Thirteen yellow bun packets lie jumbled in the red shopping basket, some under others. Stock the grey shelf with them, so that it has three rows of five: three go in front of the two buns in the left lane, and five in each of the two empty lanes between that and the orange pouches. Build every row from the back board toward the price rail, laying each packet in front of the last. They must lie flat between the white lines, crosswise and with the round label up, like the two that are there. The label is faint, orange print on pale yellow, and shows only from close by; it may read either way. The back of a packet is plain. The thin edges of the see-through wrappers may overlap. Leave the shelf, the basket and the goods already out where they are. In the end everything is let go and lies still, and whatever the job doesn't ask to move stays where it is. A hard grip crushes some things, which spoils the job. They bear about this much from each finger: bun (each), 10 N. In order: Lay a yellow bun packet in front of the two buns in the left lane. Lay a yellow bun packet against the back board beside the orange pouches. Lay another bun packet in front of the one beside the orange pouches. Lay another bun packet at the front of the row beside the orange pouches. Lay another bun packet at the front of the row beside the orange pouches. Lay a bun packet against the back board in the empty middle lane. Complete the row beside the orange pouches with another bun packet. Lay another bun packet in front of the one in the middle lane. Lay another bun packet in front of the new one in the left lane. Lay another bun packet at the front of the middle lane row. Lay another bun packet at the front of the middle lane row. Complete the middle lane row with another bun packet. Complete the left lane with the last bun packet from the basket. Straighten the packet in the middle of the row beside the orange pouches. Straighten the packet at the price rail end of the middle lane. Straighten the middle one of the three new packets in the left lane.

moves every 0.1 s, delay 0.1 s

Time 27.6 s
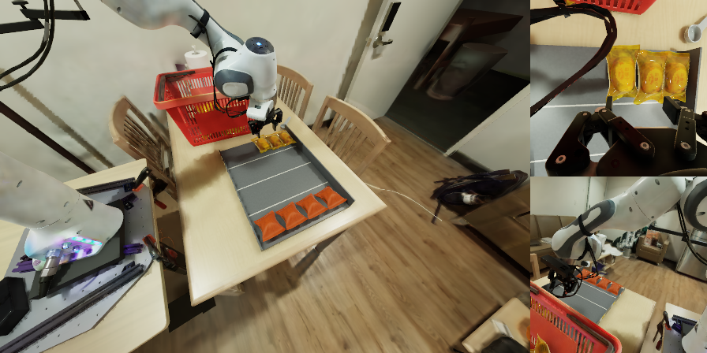C553 R500620401504596526588484544074e404495347

hold
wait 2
R499492501499497500500
R498484501499493499500
R494467502498486497500
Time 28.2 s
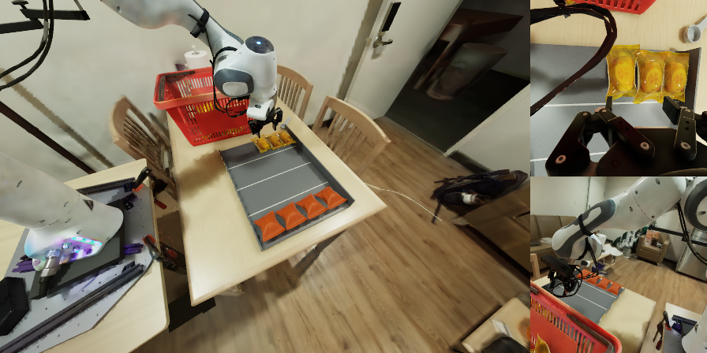C553 R501619401504596526587484546074e403494347

R491453502498481496500
R485434502497474495500
R481421501496469494500
R478412500496465493500
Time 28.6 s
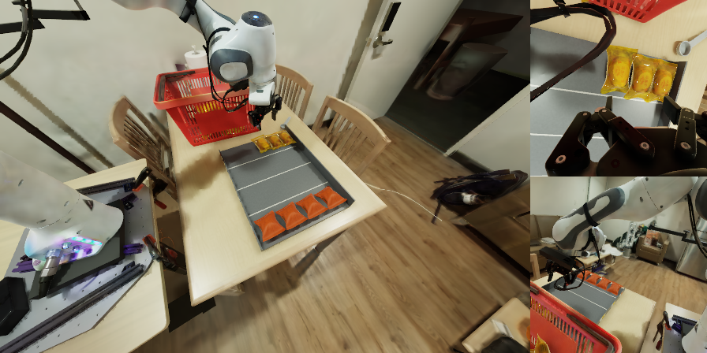C553 R501609402506597524578481560074e401490344

R477408499495463493500
R476409498495462493500
R477410498494461494500
R477418506494461494500
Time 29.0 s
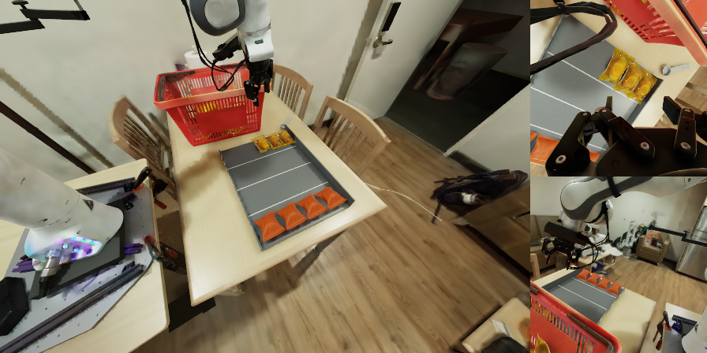C553 R495579403507598521544479587074e392479331

R478425513494461493500
R475440527493461493500
R472453539493461493500
R467470553492461493500
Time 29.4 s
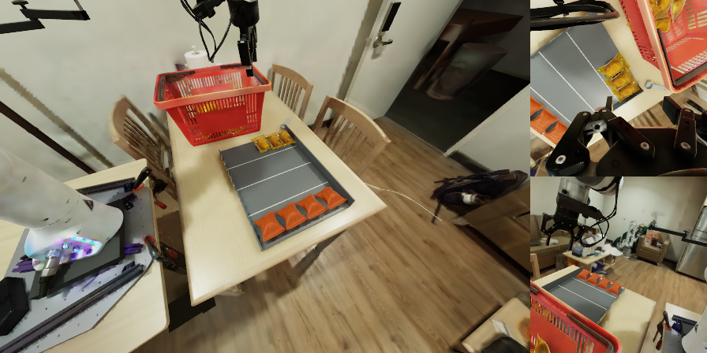C553 R488556406506598519505481598074e387473323

R465482563492460493500
R463495571491460493500
R465504576491461493500
R470518574490461493500
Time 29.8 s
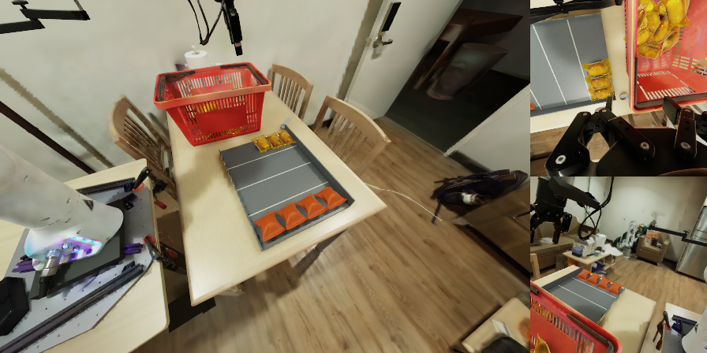C553 R474549423506598516464487592074e385474327

R475528571490461494500
R482543563490461494500
R487553557490461495500
R493567548491461495500
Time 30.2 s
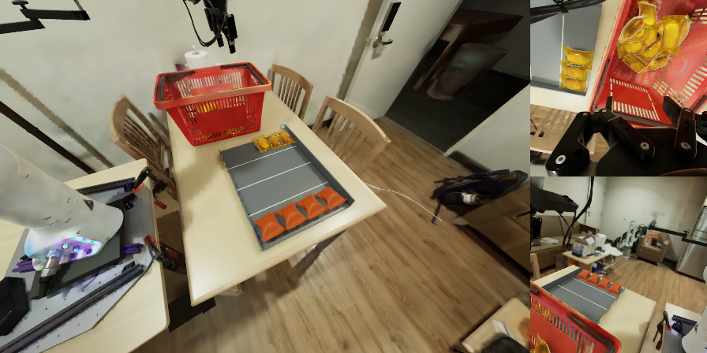C553 R463556442507599511430497571074e386480338

R497576543492460495500
R500584540492460495500
R501589537493460496500
R502589536493461497500
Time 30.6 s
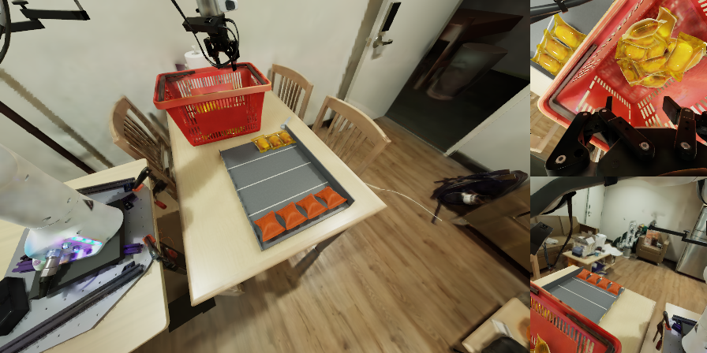C553 R457577452508600505407506537074e388488348

R502588536494462497500
R503577533495467498500
R504567531496471499500
R506544525498481499500
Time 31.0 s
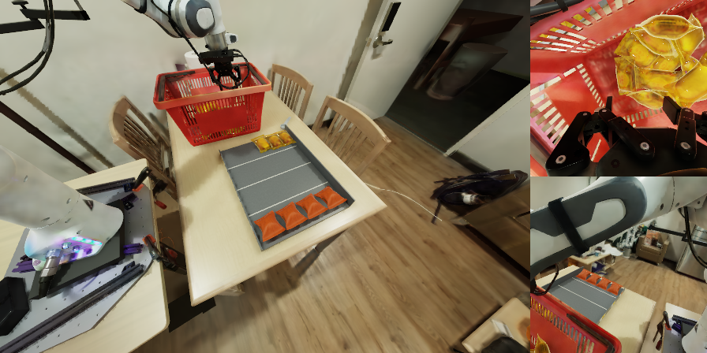C553 R455602459509600501400509500074e391499358

R508525519499490500500
R509511515501496500500
R508504512
R507503509
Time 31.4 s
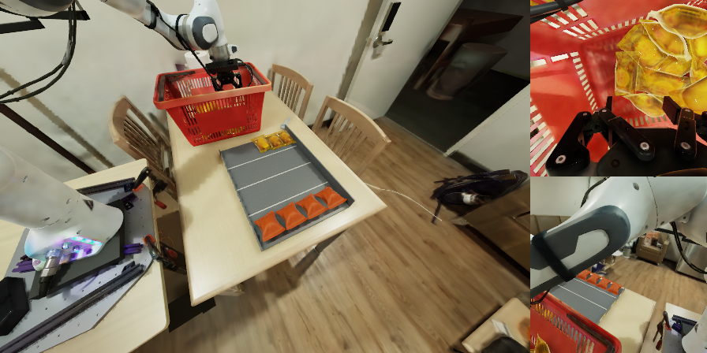C553 R455609462510599500401510488074e393505362

R506505508
R505506506
R504506505
R502504503
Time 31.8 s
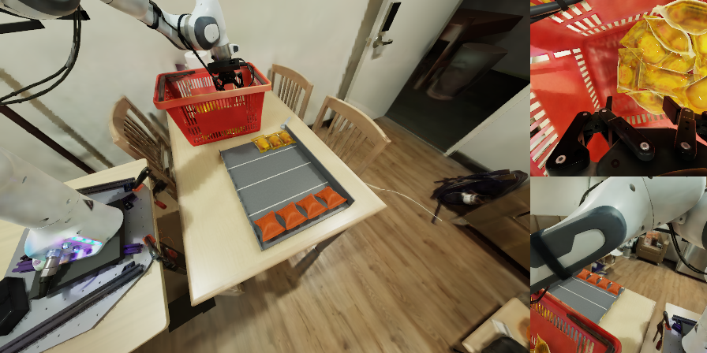C553 R456610464510599501401510487074e395506362

hold
R498498500
R498497499
R498497498
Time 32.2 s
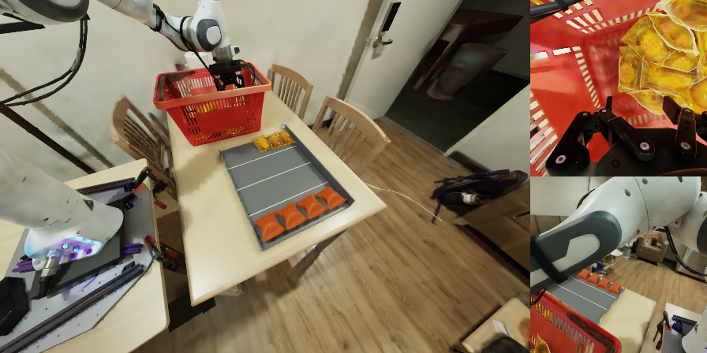C553 R457611465510600501401510487074e395508363

R499498498
R499499498
R499499498
R499499498
R499499498
R499499498
R496499497499497501507
R494499496498494501507
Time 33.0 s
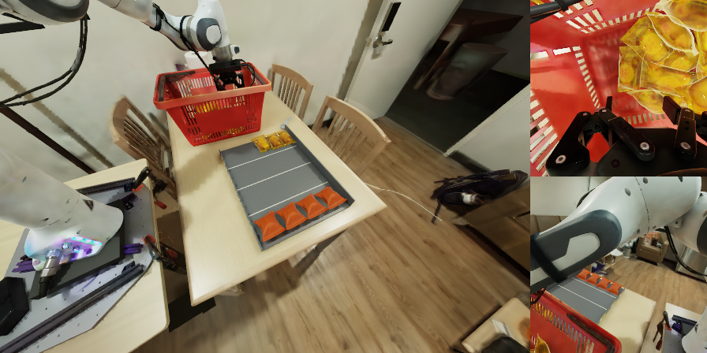C553 R457611465510600501401510487075e395508363

R489499495497487503496
R485498494497482505491
R479499493496475507494
R477499492496470509500
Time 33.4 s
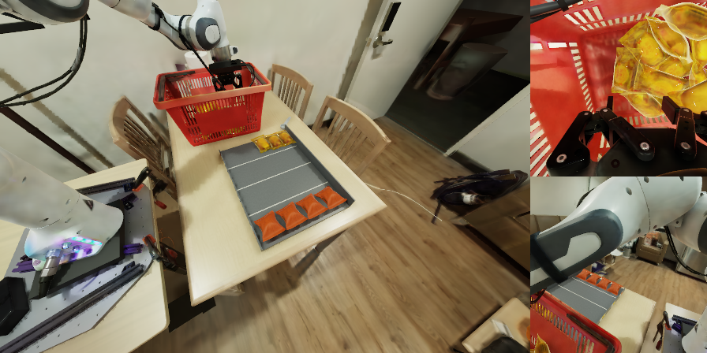C553 R453611464507600499403506475072e395508363

R474502493496466510500
R473503494497464511500
R473505496498463512500
R473506498498463512500
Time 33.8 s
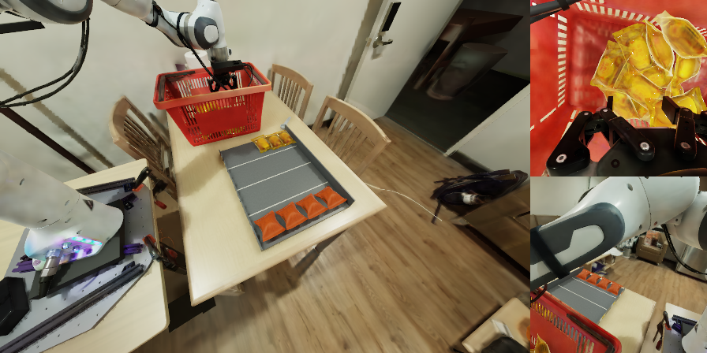C553 R446612462499600495415497448072e397507362

R474507499499463513500
R476510501500463513500
R480515504502463514500
R484520506503464514500
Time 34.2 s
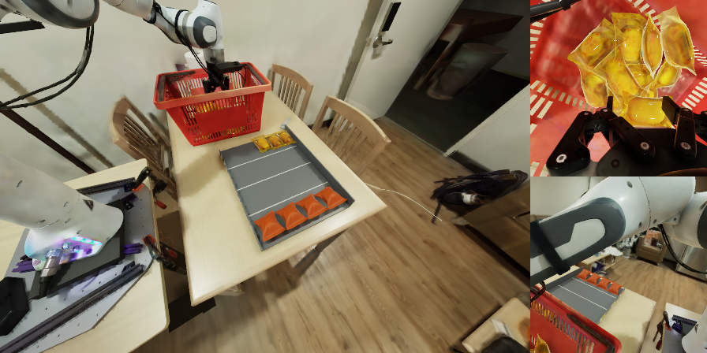C553 R436613459489599490441486421072e398508361

R491526509504464514500
R496530511504465515500
R498536511505469514500
R498541512505473513500
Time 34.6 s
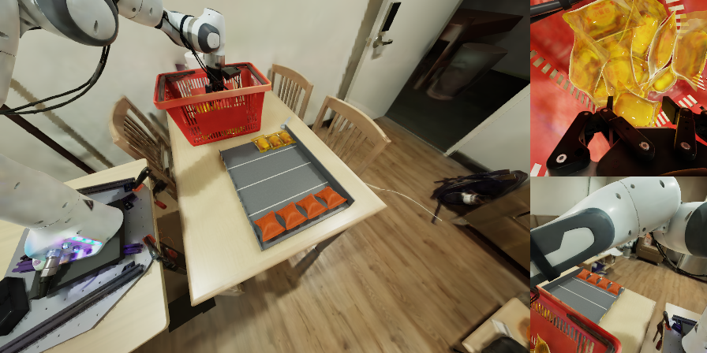C553 R431618458479597485481481404072e402515363

R497540510505482509500
R496537508504489506500
R495531506503494504500
R496526507503497502500
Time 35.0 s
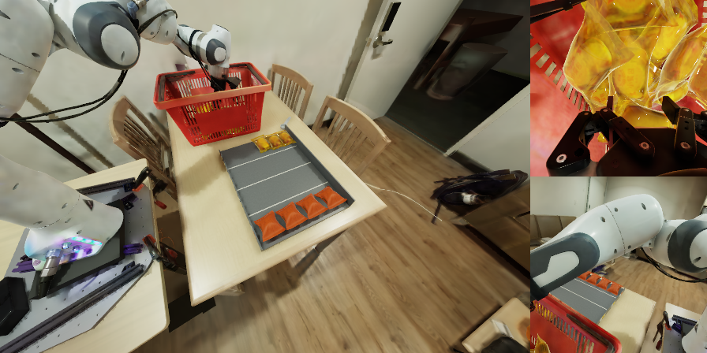C553 R429628458474595482500482402072e405524366

R497523508503499501500
R497523506503499501500
R499520505
R500516504
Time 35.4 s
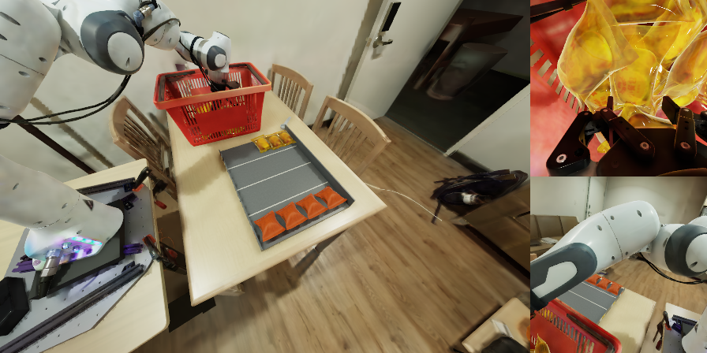C553 R428632459473595482502482402072e405526366

R502512504502500500480
R502509505502500500480
R503507505502500500484
R503507505502500500493
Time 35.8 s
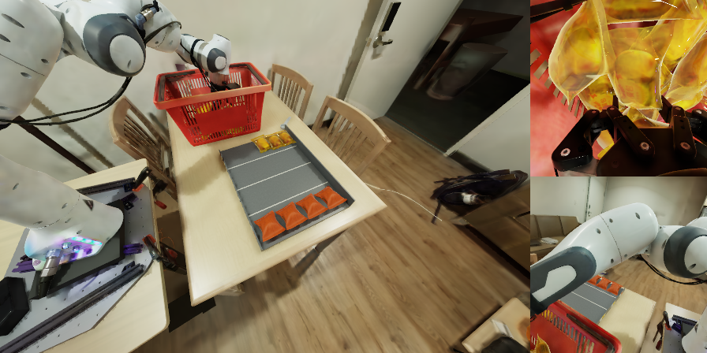C553 R427634459473595482503482402056e405527366

R508502503
R513497501
R523484497
R531471494502501499500
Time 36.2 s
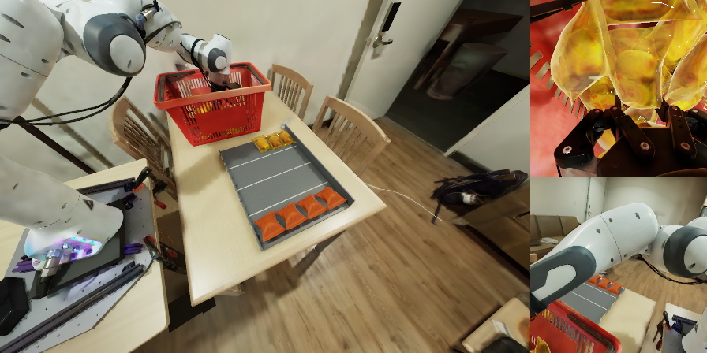C553 R429634459473595483502483401052e406527366

R530447489501504497500
R523427485500507496500
R513411483499510494500
R504404480499513493500
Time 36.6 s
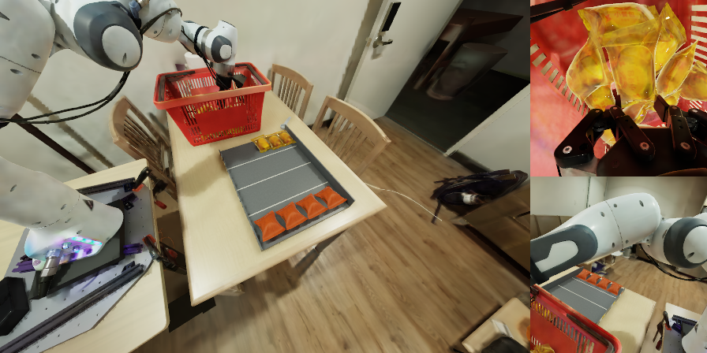C553 R439621458475596486498485401052e407521363

R499404476498515493500
R498407473498516493500
R497437475498512495500
R496466480498508497500
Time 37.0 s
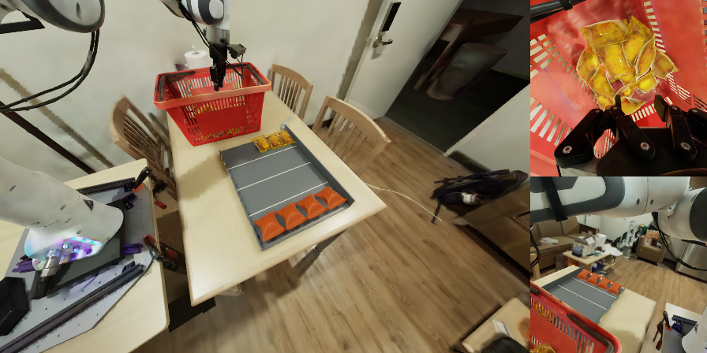C553 R441592455481598489486486402052e404506356

R495491485498505499500
R495505489498504501500
R496507492499504501500
R498504495500504501500
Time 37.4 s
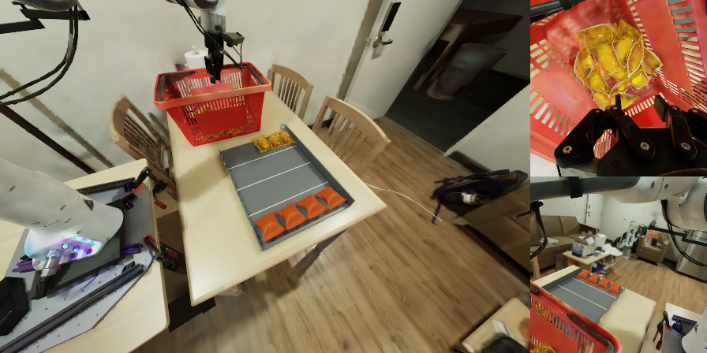C553 R441586452483598488483485403052e402500353

R498500498501503500500
R497497501
R497496501
R497497501
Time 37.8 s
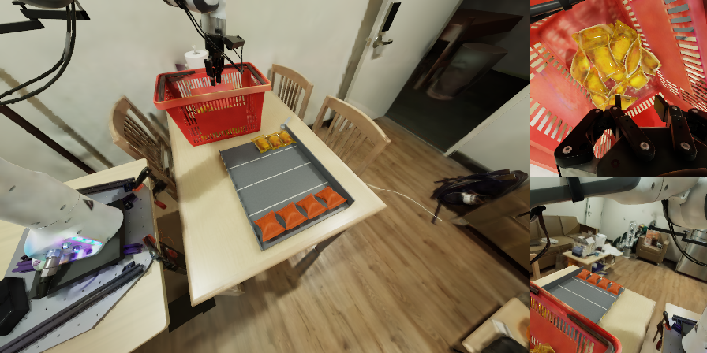C553 R441587450482598488480485403052e402499352

R499499501
hold
R500502501
R500502502
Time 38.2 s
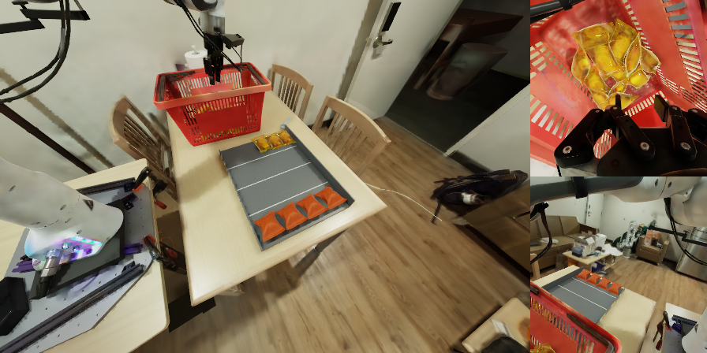C553 R440586450482598489479486403052e401498352

R500501502
hold
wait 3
R502507503500497500523
R502514505500495500523
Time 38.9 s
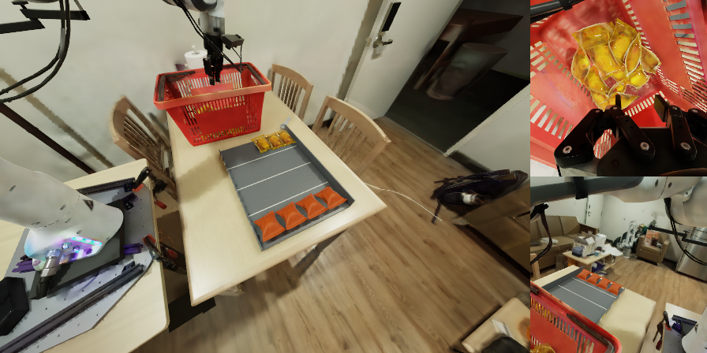C553 R440587450482598489480485403052e401498352

R504529508500490500519
R506543511499485499510
R509560514499479499500
R512572518499474498500
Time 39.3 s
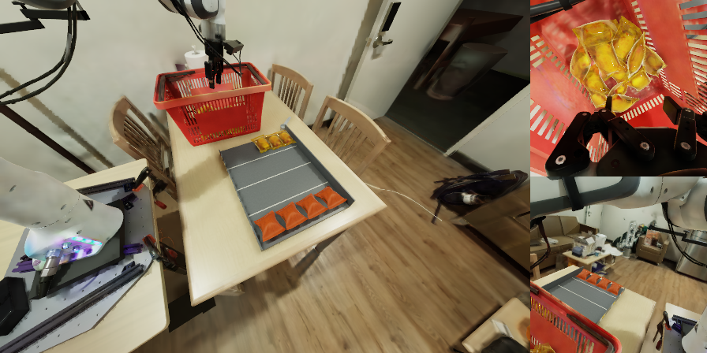C553 R439593451482598488487485402075e402501354

R513579521499472498500
R514581522498472498500
R513572519499476498500
R513563516499481499500
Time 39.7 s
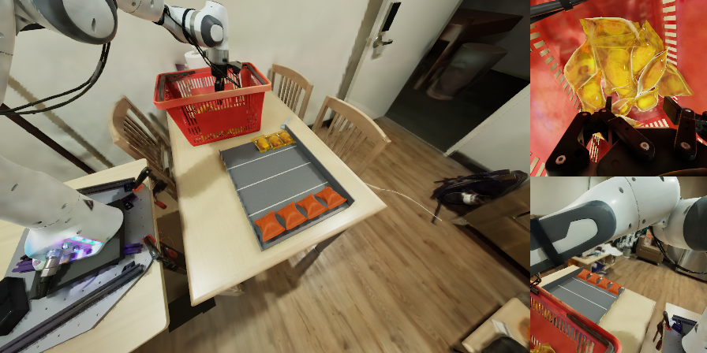C553 R440615454487598482511483402075e404513361

R512547511500487499500
R511534507500491499500
R510524504500494499500
R509519502500496498500
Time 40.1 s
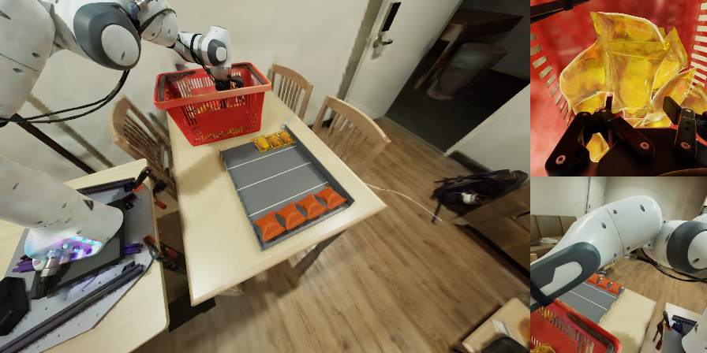C553 R440631456488597480522483404075e405524366

R507518501500496498500
R506519500500496498500
R506515499500497499500
R506511499500497499500
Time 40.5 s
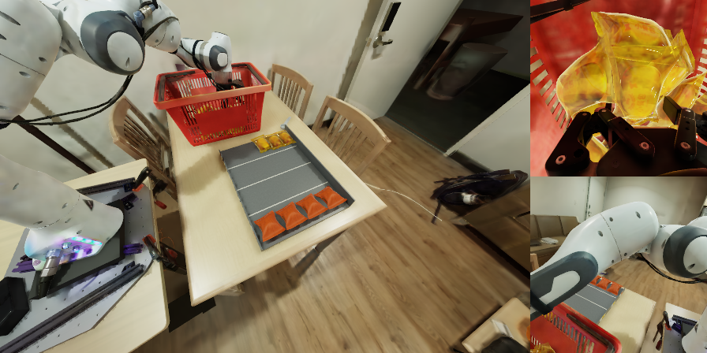C553 R441634456489597480522483404075e406526366

R506506501500497499477
R505504504500497499477
R505502504500497499481
R505502504500497499491
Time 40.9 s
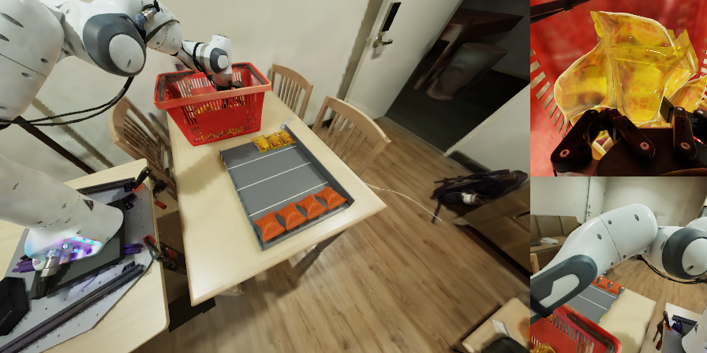C553 R441636456489597480522483404057e406527366

R506496504500497499500
R507489505500497499500
R509470505500498499500
R510454503499499498500
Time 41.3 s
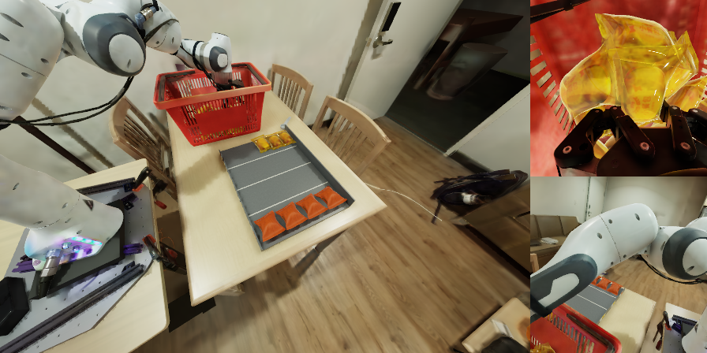C553 R441635458490598482522484404053e405527366

R511433491499504497500
R512417480500509496500
R512407469501514496500
R510403458501517496500
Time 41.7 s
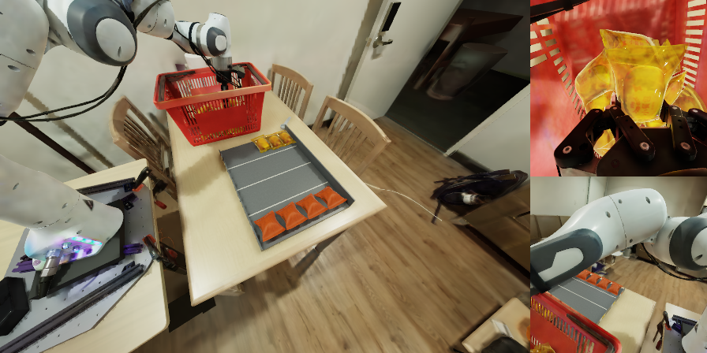C553 R444621460492598484519486403053e405522365

R509405451501518497500
R507408448500519498500
R502437457499513499500
R497466468498508500500
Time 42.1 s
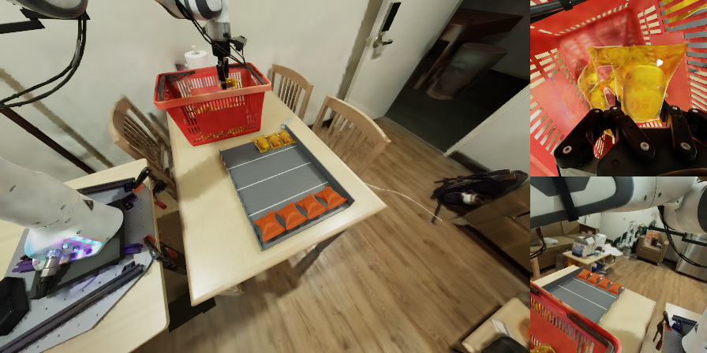C553 R451592453495599490501490401053e403502354

R493491479498504501500
R491505486497502501500
R493507490
R496503493
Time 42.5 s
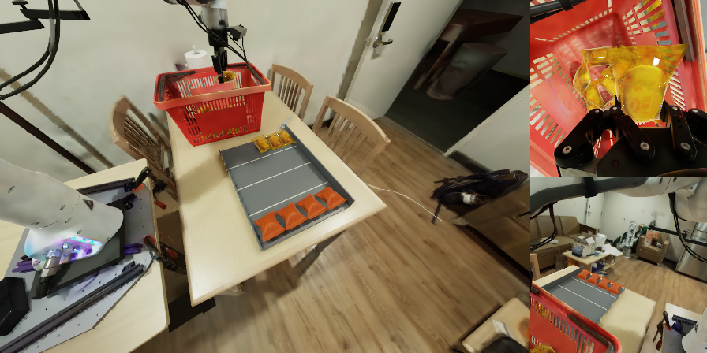C553 R451584446495599489495489401053e401495349

R498499496
R499496498
R500496499
R500497499
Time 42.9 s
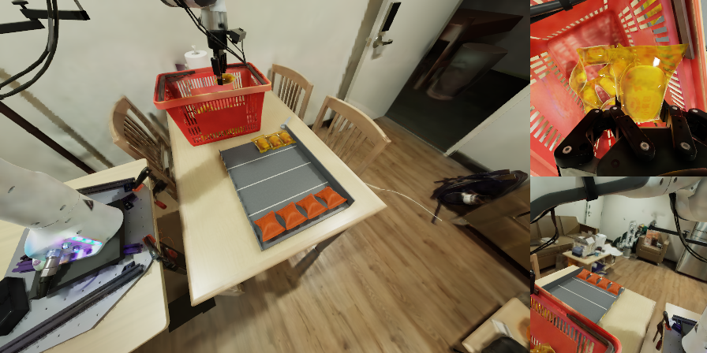C553 R450584445494599488494488401053e401494349

hold
hold
hold
R500501502
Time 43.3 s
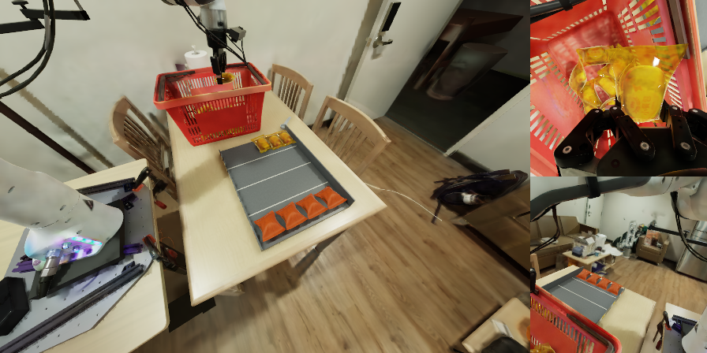C553 R450584445495599488494488401053e400493348

R500501502
R500501502
R501501502
R501501501
R502501501
R504495496501502500500
R505488491501503499500
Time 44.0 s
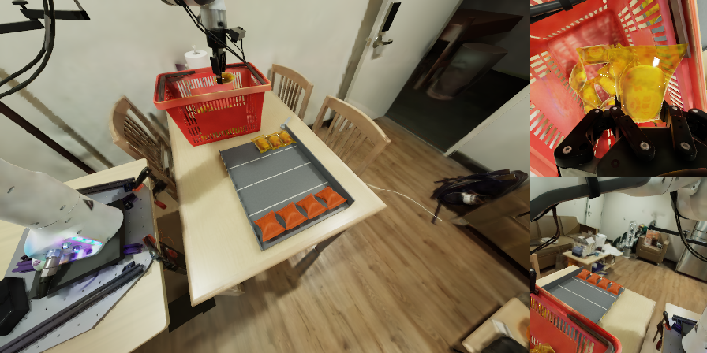C553 R450584445494599488494488401053e401493348

R511476480502507498500
R514464470502510498500
R530461458503515497500
R545462450504519497500
